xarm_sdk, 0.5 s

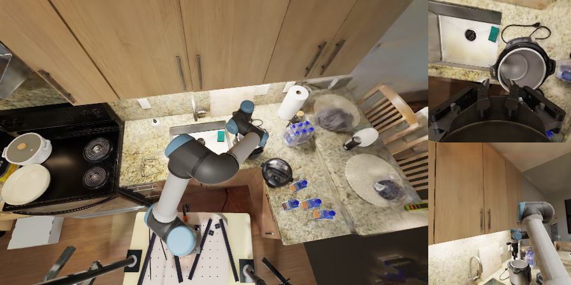R 634 -324 315, 0 -1 -100, 28 -96 1, 46. Camera 36 -145 1347, 45 0 -89, 0 -100 0
arm.set_servo_cartesian([633.8, -323.8, 314.6, 179.7, 0.0, 16.5])
arm.set_gripper_position(464)

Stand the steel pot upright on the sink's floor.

arm.set_servo_cartesian([633.5, -324.9, 271.8, 180.1, 0.3, 16.5])
arm.set_gripper_position(324)
